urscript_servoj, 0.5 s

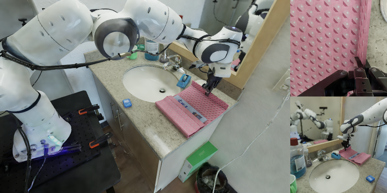R joints -10 61 -4 -57 3 119 71, 769 -168 42, 2 0 -100, 100 7 2, 4. Camera 171 -507 597, 36 62 -70, 86 -50 0
servoj([-0.1749, 1.0665, -0.0736, -0.9910, 0.0609, 2.0834, 1.2424])
rq_move(242)

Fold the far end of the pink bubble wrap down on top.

servoj([-0.1828, 0.6458, -0.0755, -1.6055, 0.0961, 2.3677, 1.1733])
rq_move(254)
